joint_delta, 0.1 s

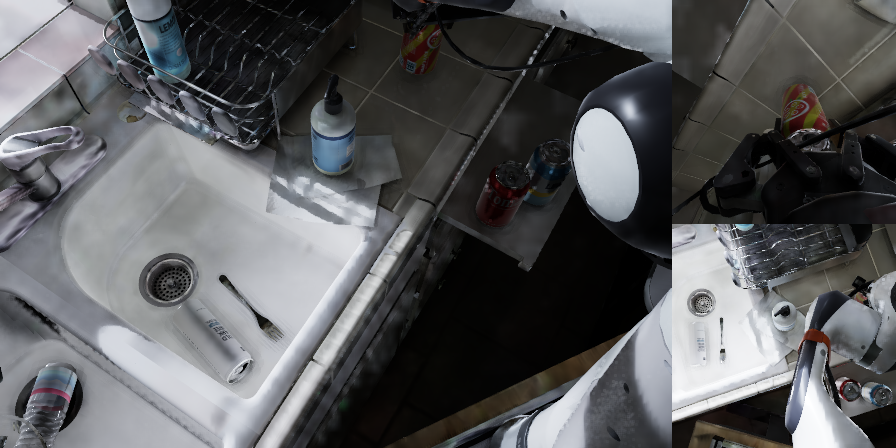R joints 25 7 -35 -115 3 137 4, 635 -105 125, 27 -6 -96, 26 97 1, 66. Camera 17 319 754, 46 -19 -87, -39 -92 0

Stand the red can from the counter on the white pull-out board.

R505483498510475466515499
